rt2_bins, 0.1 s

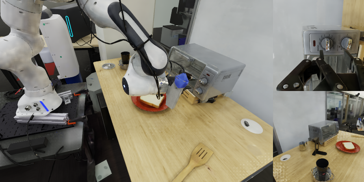R 745 -236 187, 97 10 -20, -20 -2 -98, 45. Camera 351 -667 550, 20 76 -62, 97 -26 0

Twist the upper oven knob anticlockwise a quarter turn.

0 128 128 127 128 128 128 125
